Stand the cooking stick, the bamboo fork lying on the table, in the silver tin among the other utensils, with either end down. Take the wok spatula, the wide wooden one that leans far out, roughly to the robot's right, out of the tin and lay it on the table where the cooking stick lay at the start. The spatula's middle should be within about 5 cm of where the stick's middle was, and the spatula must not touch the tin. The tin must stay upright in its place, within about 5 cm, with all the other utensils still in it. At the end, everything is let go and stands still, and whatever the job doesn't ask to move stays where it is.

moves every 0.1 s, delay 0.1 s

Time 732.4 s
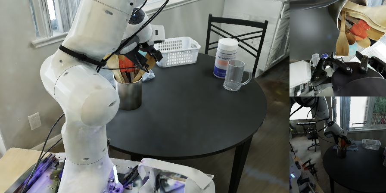C533 R508641550515572568424465554087e497525434

R498513508508496505500
R494507510506497504500
R493501512505499503500e509510504
R494498513504500502500e501505506
R496498512503500502500
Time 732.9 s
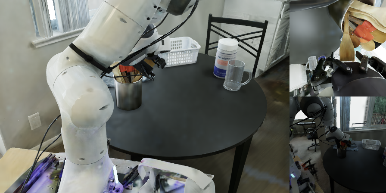C533 R510647552509569572422459548087e511535435

R497500510
R498501509
R498501507
R498500505
R497499504
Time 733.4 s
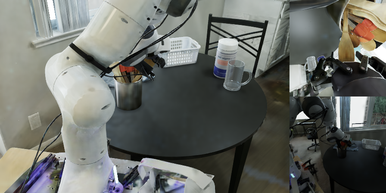C533 R510648555508568573423458548087e510536437

R497498503
R497498502502500501460
R497498502502500501460
R498498501501500501460e496498501
R499499500501501500460e496498501
